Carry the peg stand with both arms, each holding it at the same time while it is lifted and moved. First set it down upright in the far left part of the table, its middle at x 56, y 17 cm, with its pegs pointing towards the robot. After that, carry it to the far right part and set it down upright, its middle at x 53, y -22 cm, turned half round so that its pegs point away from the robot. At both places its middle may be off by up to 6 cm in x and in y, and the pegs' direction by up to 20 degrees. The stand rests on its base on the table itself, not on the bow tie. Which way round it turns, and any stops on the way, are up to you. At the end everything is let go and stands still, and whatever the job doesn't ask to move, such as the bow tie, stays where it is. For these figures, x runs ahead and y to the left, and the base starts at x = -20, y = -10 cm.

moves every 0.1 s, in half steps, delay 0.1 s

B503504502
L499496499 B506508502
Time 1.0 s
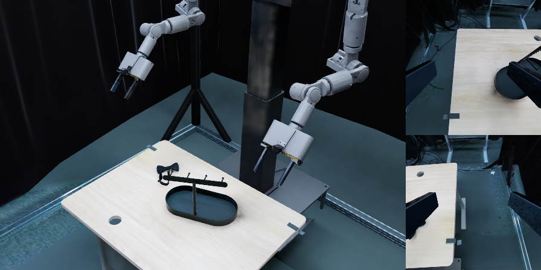C535 R411755689451569446429504570094e497700783 L560758549451570448427499568095e651700636 E500560

L499494499 B509511502
L500494497 B511514502
L500496497 B512515502
L499496499 B512515502
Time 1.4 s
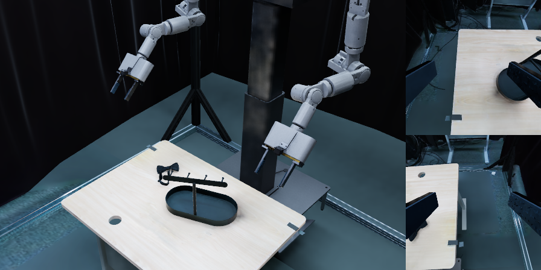C535 R412755685452569446428504570094e497700780 L561758546451570448427499568095e652700634 E500560

L499496499 B512515502
B512515502
B512514501
B512514502
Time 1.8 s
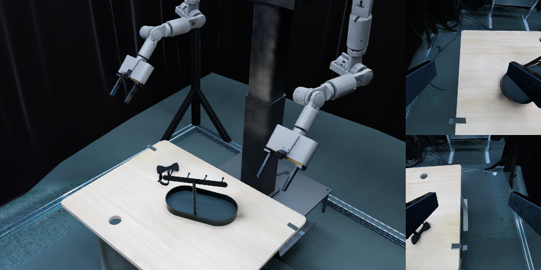C535 R412755680452569446428504569094e497700775 L563758541451570448427499568095e653700629 E500560

B512514502
B512515502
B512515502
B512515502
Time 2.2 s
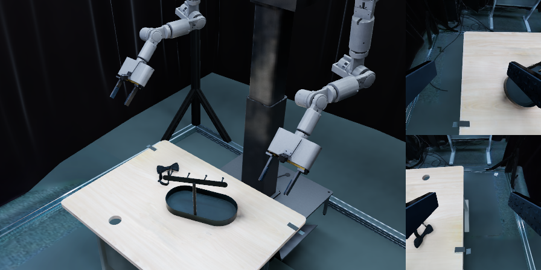C535 R413755674452569446428504569094e497700770 L564758536451570448426499568095e654700624 E500560

B512515502
B512515502
B513515502
B513515502
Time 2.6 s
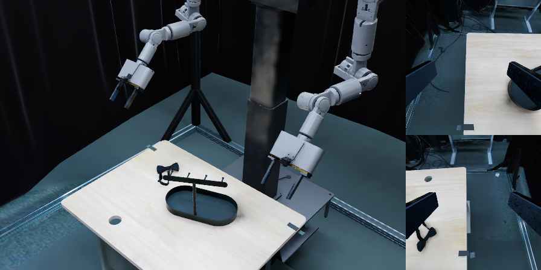C535 R414755669452569445428504569094e498700764 L565758531452570448426499567095e655700620 E500560

B513515502
B512515502
B512514502
B512514502
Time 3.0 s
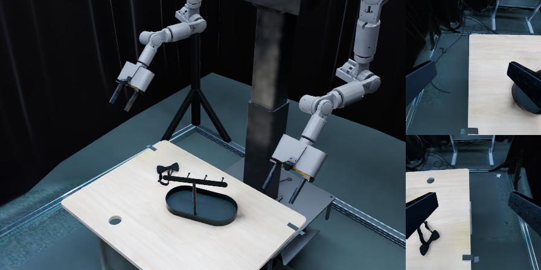C535 R415755663452569445427504569094e498700759 L566758526452570448426499567095e655700615 E500560

B512514502
B512515502
B512515502
B512515502
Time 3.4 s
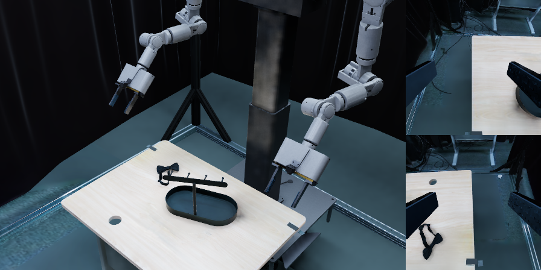C535 R415755658452569445427504568094e499700754 L567758521452570447426499567095e656700610 E500560

B512515501
B512515501
B512515502
B512515502
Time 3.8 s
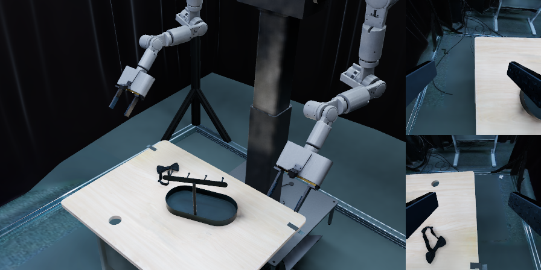C535 R416755653453569445427504568094e499700749 L568758517452570447425499567095e657700606 E500560

B512515502
B512514502
B512514502
B512514502
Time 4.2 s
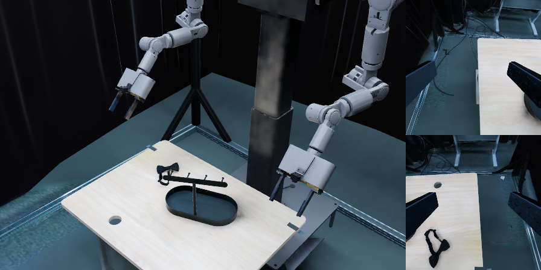C535 R417755648453569445427504568094e500700744 L570758512452570447425499566095e658700602 E500560

B512515502
B512515502
B512515502
B512515502
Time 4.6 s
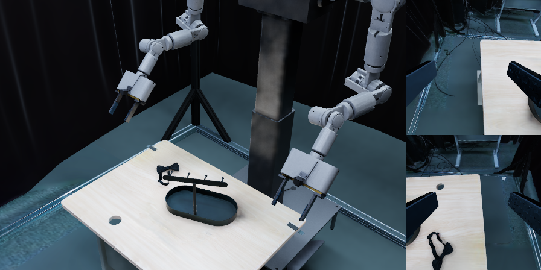C535 R418755641453569445426504568094e500700739 L571758507453570447425499566095e659700597 E500560

B512515502
B512515502
B512515502
B513515502
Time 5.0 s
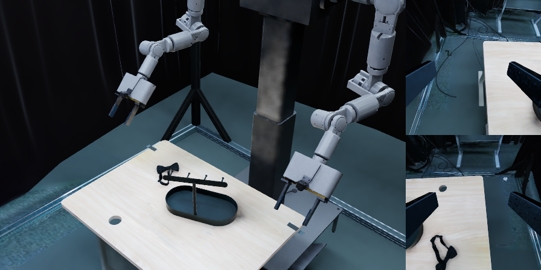C535 R419755636453569444426504567094e501700733 L573758502453570447425499566095e660700592 E500560

B513514502
B509510501
B506507501
hold
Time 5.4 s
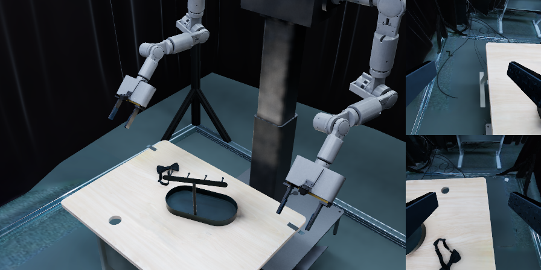C535 R419755631453569444426504567094e501700729 L574758497453570447425499566095e661700588 E500560

hold
hold
hold
hold
R506494495500494500460 L496496511500500500460
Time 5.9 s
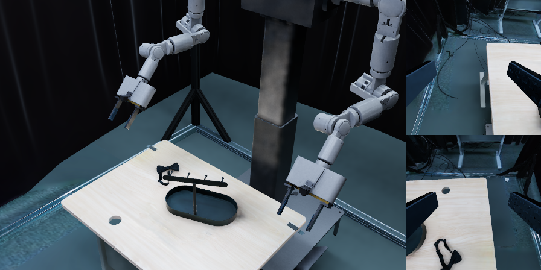C535 R420755630453569444426504567094e501700728 L574758496453570447425499566095e661700587 E500560

R512492487501490501460 L490492522501500499460
R524486473503478500460 L479488545503502497460
R538476461504466499466 L470482566504502496466
R547468450507454502479 L459476592506504495479
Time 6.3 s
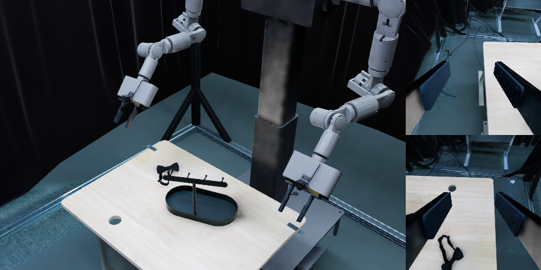C535 R424753626461570440418504557051e495699729 L571755503454572448425499566051e659700592 E500560

R556464440507446502492 L452470606506504495492
R556462437507444502500 L452470612506504495500e474498547
R559462437507442502500 L450470613506504495500e478496535
R559460437508442501500 L453472610505504493500
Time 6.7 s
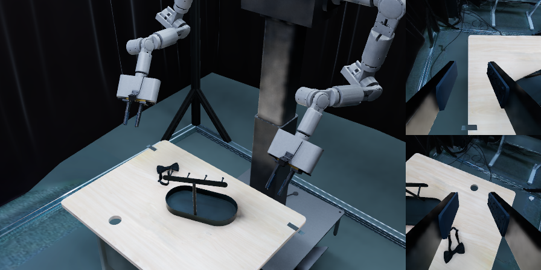C535 R435747615483572433403500526038e480695729 L562750523454575452427499568039e653700602 E500560

R559460437507442499500 L451470610505504493500
R558458436506442500500 L451468610506504495500e464492526
R556460437506446500500 L452470609506502495500e468494509
R552462444506454500500 L460474594505504493500
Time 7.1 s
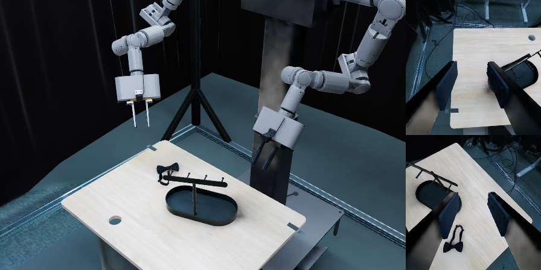C535 R449739600515577438403500476038e464686713 L551743550457579457429500570039e644698612 E500560

R544466450506460500500 L463476578504504496500
R530478468503474500500 L477484552e481498490
R518484478500486500500 L487490533501500499500e492506467
R509494492500492500500 L494496511
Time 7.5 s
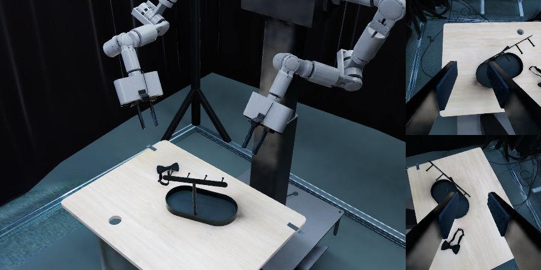C535 R458734591529578445412500453038e460678698 L545739564459582460429499571039e639697614 E500560

R503496497 L497498503
hold
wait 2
R500514500e502512499 L500512500e497512500
R500528500e502526499 L500526500e497526500
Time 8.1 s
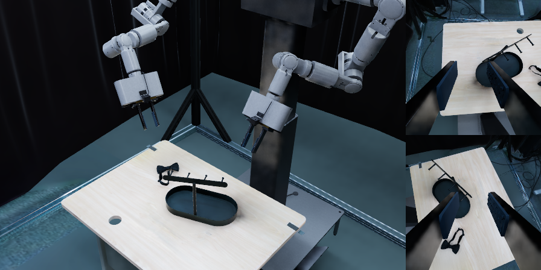C535 R458734591531579446413500451037e460678696 L544740565459582460430500571039e639698611 E500560

R499536498e502532499 L500538500e500532497
R500532500e497536500 L500534500e497536500
R500536500e498540501 L500538500e497540500
R500536500e500536500 L500536500e497536500
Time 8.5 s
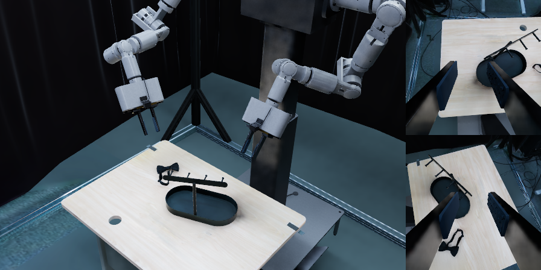C535 R459740590531578446413500450037e460684696 L544746565459582460430500571039e639704611 E500560

R500536500e500536500 L500534500e498534501
R500536500e500536500 L500536500e498536501
R500536500e500536500 L500536500e499536498
R500536500e500536500 L500536500e499536498
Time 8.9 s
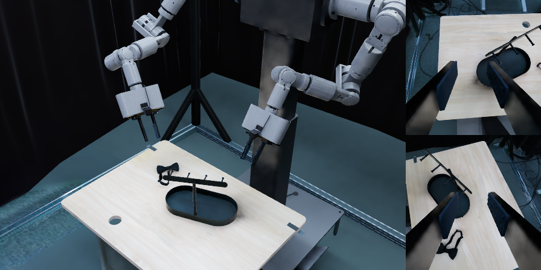C535 R459747590531578446413500450037e460692696 L544753565459582460430500571039e639712611 E500560

R500536500e500536500 L500536500e500534500
R500536500e500536500 L500536500e498534501
R500536500e500536500 L500534500e497534500
R500536500e500536500 L500536500e499536498
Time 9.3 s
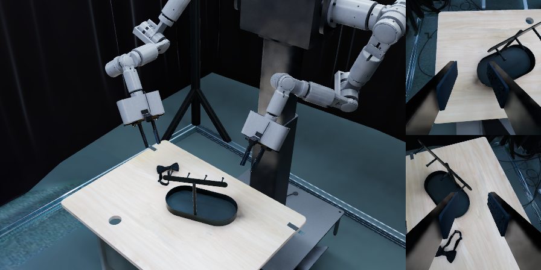C535 R459754590531578446413500450037e460698696 L544760565459582460430500571039e639719611 E500560

R500536500e500536500 L500536500e499536498
R500536500e500536500 L500536500e498534501
R500536500e500536500 L500536500e498534501
R500536500e500536500 L500536500e499536498
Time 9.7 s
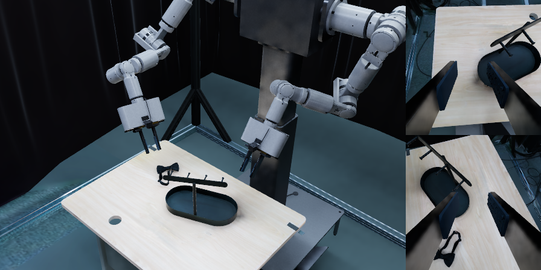C535 R459760590531578446413500450037e460705696 L544766565459582460430500571039e639725611 E500560

R500536500e500536500 L500536500e499536498
R500536500e500536500 L500534500e498534501
R500536500e500534500 L500534500e498534501
R500536500e500536500 L500536500e499536498
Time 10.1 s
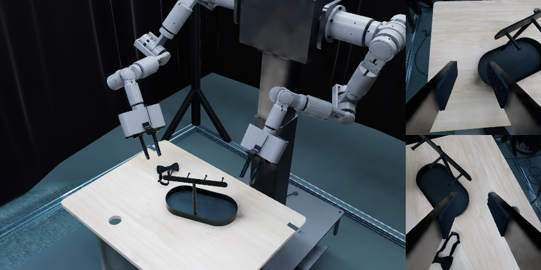C535 R459768590531578446413500450037e460713696 L544774565459582460430500571039e639733611 E500560

R500536500e500536500 L500536500e499536498
R500536500e500536500 L500536500e500536500
R500536500e500536500 L500536500e500536500
R500536500e500536500 L500536500e500536500
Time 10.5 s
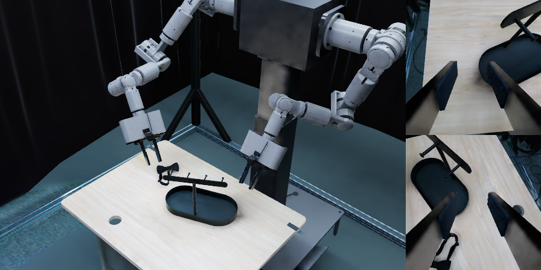C535 R459775590531578446413500450037e460719696 L544781565459582460430500571039e639740611 E500560

R500536500e500536500 L500536500e498534501
R500536500e500536500 L500536500e500534500
R500536500e500536500 L500536500e499536498
R500534500e500536500 L500536500e499536498
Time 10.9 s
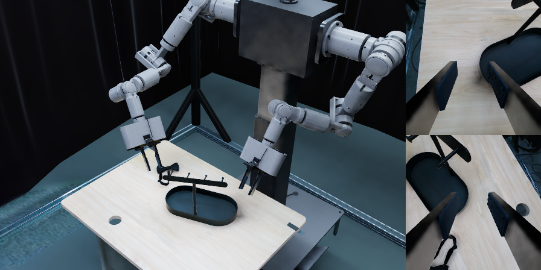C535 R459781590531578446413500450037e460726696 L544787565459582460430500571039e639746611 E500560

R500536500e500536500 L500536500e500536500
R500536500e500536500 L500534500e498534501
R500536500e500536500 L500536500e498534501
R500536500e500536500 L500536500e499536498
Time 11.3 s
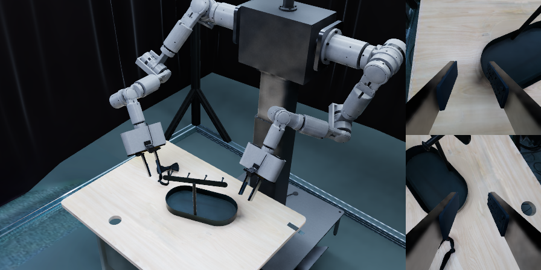C535 R459788591531578446413500450037e460733696 L544794565459582460430500571039e639753611 E500560

R501536502e500536500 L500536500e499536498
R501536502e500536500 L500536500e499536498
R500536500e500534500 L500536500e499536498
R500524500e499522498 L500524500e498524501
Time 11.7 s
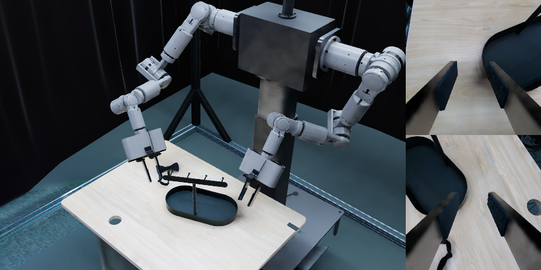C535 R459796590531578446413500450037e460740696 L544802565459582460430500571039e639760611 E500560

R500512500e500510500 L500512500e498510501
R500506500e500506500 L500504500e497506500
R500504500e499508498 L500504500e497508500
R500504500e497508500 L500506500e497510500
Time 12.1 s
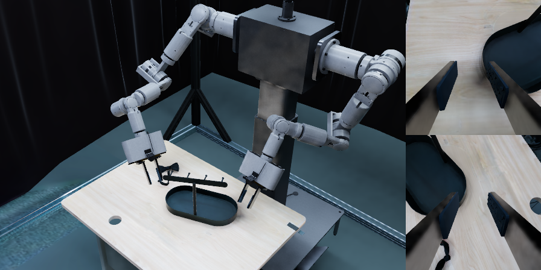C535 R459798591531578446413500451037e460742696 L544804565459582460430500571039e639762611 E500560

R500506500e497510500 L500506500e496512501
R500508500e500508500 L500508500e497510500
R500506500e500506500 L500506500e497506500
R500506500e499508498 L500506500e497508500
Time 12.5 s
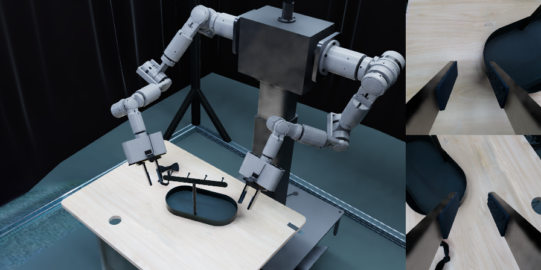C535 R459800591531578446413500450037e460744696 L544805565459582460430500571039e639764611 E500560

R500506500e497510500 L500504500e496510501
R502504499e497510500 L502506499e496512501
R500506500e500508500 L502508499e497510500
R500506500e500506500 L500506500e497506500
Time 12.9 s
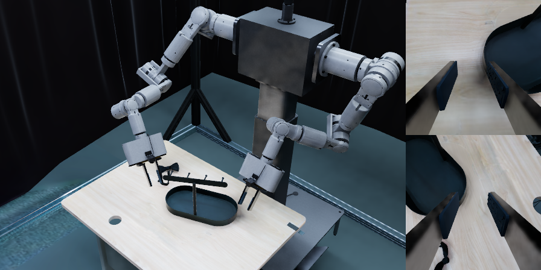C535 R459801590531578446413500450037e460745696 L544807565459582460430500571039e639765611 E500560

R500506500e498508501 L500506500e497508500
R500504500e497508500 L500504500e497508500
Re497508500 Le496508501
Re497508500 Le496508501
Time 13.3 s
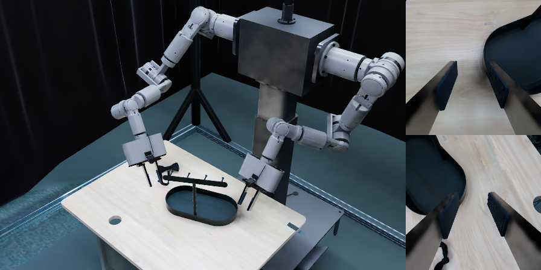C535 R459801590531578446413500451037e460745696 L544807565459582460430500571039e639765611 E500560

Re496506501 Le496508501
Re496506501 Le496508501
Re497508500 Le496508501
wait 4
R506508495 L496506501
R512516489 L492510499
R525534480 L479518497e489506457
R537548470500502500500 L469524498e482506444
R542552466 L466528492
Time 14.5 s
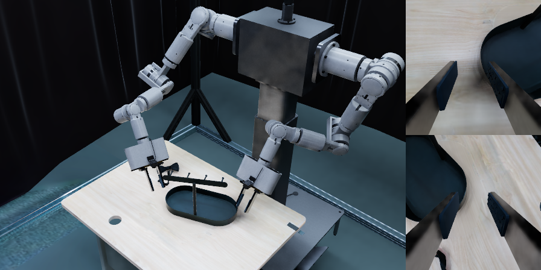C535 R462806587530578446413500451037e463746694 L541810565459582460429499571039e637765607 E500560

R539550466 L465530493
R532544469 L472532490
R523536475 L478530487e487500455
R514530480 L484528488e492502451
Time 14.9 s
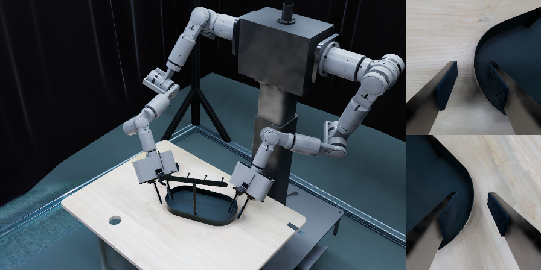C535 R469817581530578446413501452037e469747688 L535817563459582460429500571039e634765601 E500560

R511524482 L487526485
R508516488502502499485 L491518489500502500484
R505510490502502499485 L495510494502502499484
R502504496500500500471 L497504497500500500470
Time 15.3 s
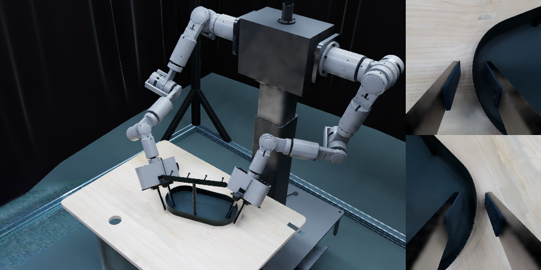C535 R471821578530579446412501452027e472746684 L532821561459582460430500571028e632765595 E500560

R502502499500500500476 L499502498500500500475e498500489
R500502500500500500486 L500500500500500500486e498500489
hold
hold
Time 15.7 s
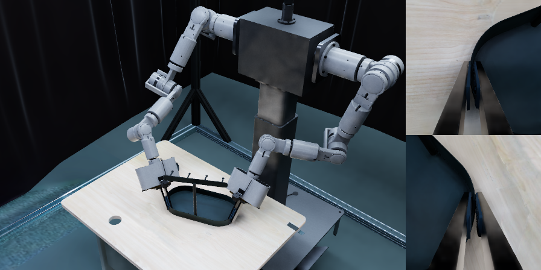C535 R472821578530579446412501452005e472746683 L532821561459582461430499571004e632765594 E500560

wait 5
R500488500 L500488500
R500474500 L500476500
R500450500 L500452500
R500432500 L500432500
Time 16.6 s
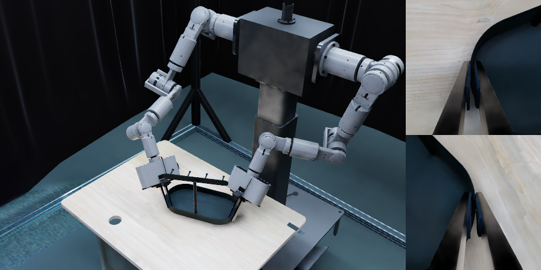C535 R472819578530579447412501452005e472746684 L532819561459582460430500571004e632765594 E500560

R500444500 L499444498
R500464500 L498466501e487496485
R500484500 L498484501e492498485
R499494498 L500496497
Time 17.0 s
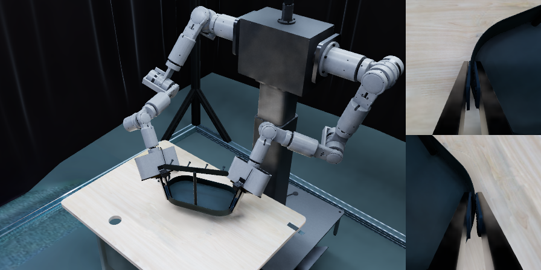C535 R472808578530579447412501452005e469746685 L532808561459582460430500572004e629764593 E500560

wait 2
B505500500
B510500500
B515500500
B518500500
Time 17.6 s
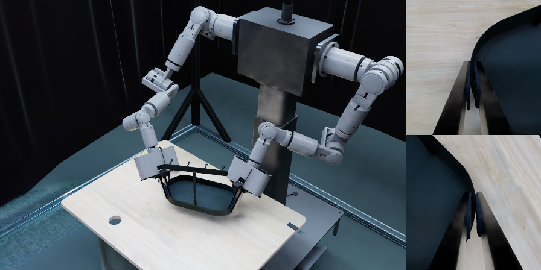C535 R471807577530579447412501452005e468745684 L531807560459582460430500572004e628764592 E500560

B518500500
B518501500
B518501500
B518501500
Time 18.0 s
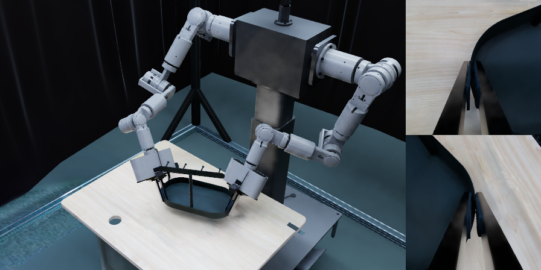C535 R468807573530579447412501452005e465745681 L528807557459582460430500572004e625764588 E500560

B519501500
B519501500
B519501500
B518501500
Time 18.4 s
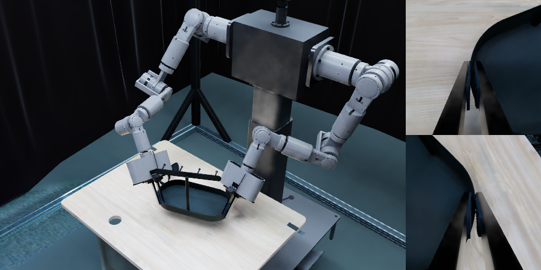C535 R465807570530579447412501452005e462745677 L525807553459582460430500572004e621764585 E500560

B518501500
B518501500
B518501500
B519501500
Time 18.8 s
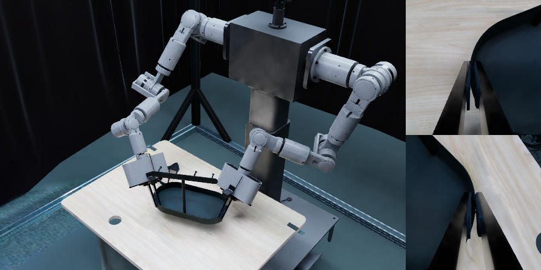C535 R462807566530579447412501452005e458745674 L522807550459582460430500572004e618764581 E500560

B518501500
B518501500
B518501500
B518501500
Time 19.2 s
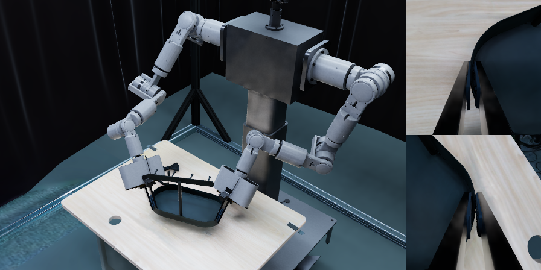C535 R459807563530579447412501452005e456745670 L519807546459582460430500572004e616764578 E500560

B514501500
B509500500
hold
hold
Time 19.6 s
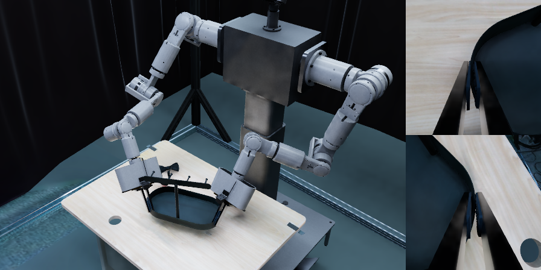C535 R456807559530579447412501452005e453745667 L516807543459582460430500572004e613764574 E500560

hold
R503502495500502500496 L499500490500504500498
R506502492500506500496 L500500479500506500498
R510502484500514500496 L502500453499514498498
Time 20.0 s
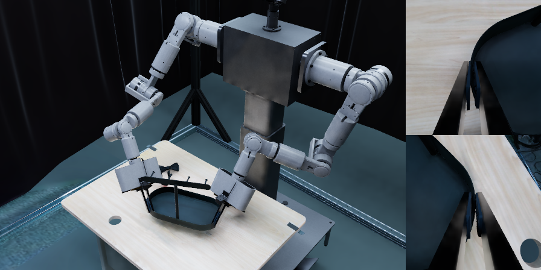C535 R456807559530579446412501453005e453746667 L516807542458582461431499573004e613764572 E500560

R514502474500520500496 L502500432500520500498
R522502465498526501496 L499500408500528500498
R527502461498532501496 L497498394500532500498
R530502458501532502496 L494498393500532500498
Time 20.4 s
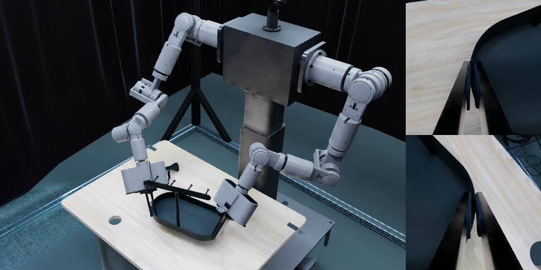C535 R460808553520579442405502469005e459748666 L516808526453583469445500583004e618763556 E500560

R534500457501532502496 L494498391500532500498
R532506461498530501496 L492506406500530500498
R532514464498526501497 L493512413498526501498
R524532473500518500497 L496530437500518500498
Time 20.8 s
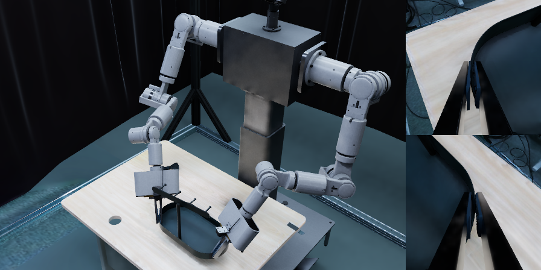C535 R466809544505579439400501493005e470750661 L514808505447583481466499594004e622756535 E500560

R518544481500512500497 L494542457500512500498
R509548489 L496544480500506500498
R503548497 L498544494
R502534499 L500534500
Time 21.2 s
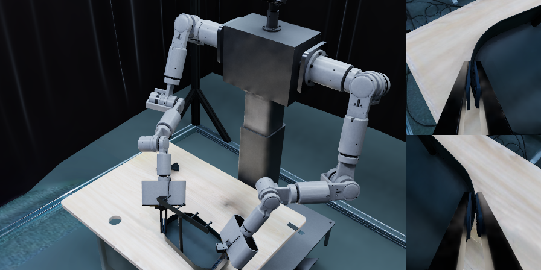C535 R469818541500579439400501501005e476750658 L514817497446583486474500596004e623752529 E500560

R500522500 L500522500
R500512500 L499512498
R500506500 L500506500
hold
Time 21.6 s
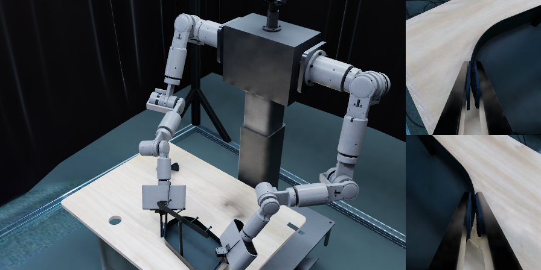C535 R469822541500579439400501501005e477750658 L514821497446583486474500596004e623753530 E500560

hold
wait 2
R500502500498500501533 L500500500500500500534
R500502500500500500533 L500500500500500500534
R498502501500500500524 L498500501501500502525
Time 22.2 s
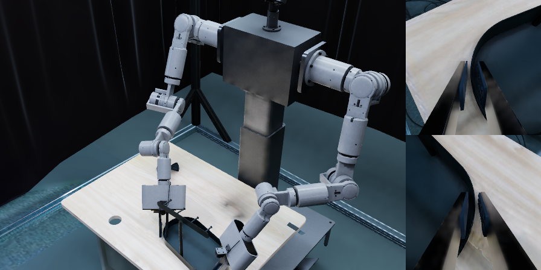C535 R469822540500579438400501500019e477750658 L514821497446583485474500596018e623753530 E500560

R500500500500500500510 L500500500501500502512
hold
hold
hold
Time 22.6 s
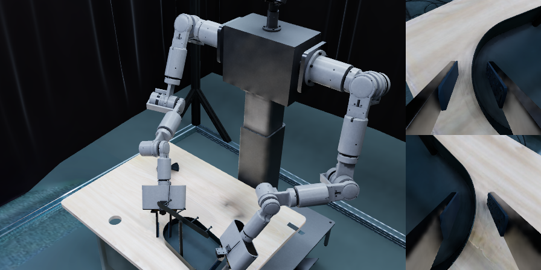C535 R469822540500579439400501500036e477750658 L514821497445582485474500596037e623753530 E500560

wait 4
L503500500498494501500
L507500502497488503500
R498498501 L515500505497474505500
R499496498 L522496507495460510500
L527498513494452511500
